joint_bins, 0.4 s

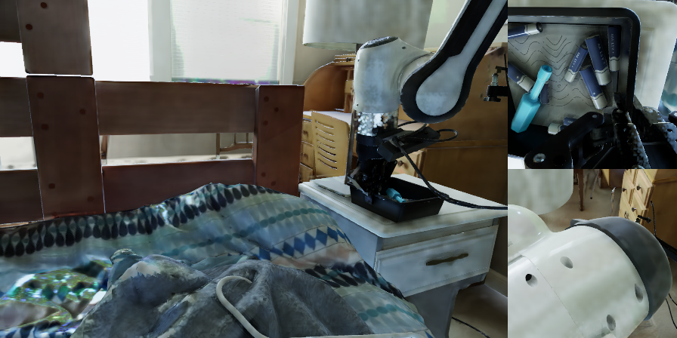R joints -4 38 -2 -116 -33 153 45, 584 -86 115, 2 -26 -97, 35 91 -23, 9. Camera 296 676 374, 63 -74 -26, -75 -66 4

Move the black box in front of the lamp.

127 128 129 129 127 127 128 14
